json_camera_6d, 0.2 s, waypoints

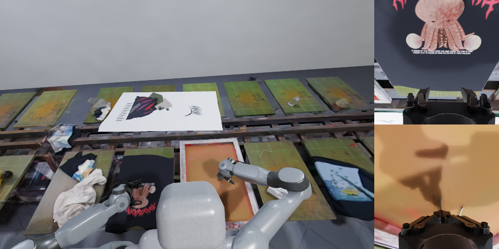R 294 315 1311, 23 22 95, -78 -54 31, 2. L -324 346 1117, -1 0 100, -100 6 -1, 63. Camera 1176, -3 -70 -71
{"right": {"position": [0.294, 0.315, 1.311], "rotation": [-0.579, 0.813, -0.053, -0.783, -0.537, 0.314], "gripper": 0.002}, "left": {"position": [-0.324, 0.346, 1.117], "rotation": [0.060, 0.998, 0.005, -0.998, 0.060, -0.013], "gripper": 0.063}}

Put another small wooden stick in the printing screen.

{"right": {"position": [0.293, 0.315, 1.313], "rotation": [-0.579, 0.813, -0.051, -0.782, -0.538, 0.314], "gripper": 0.000}, "left": {"position": [-0.324, 0.346, 1.117], "rotation": [0.061, 0.998, 0.006, -0.998, 0.061, -0.013], "gripper": 0.064}}
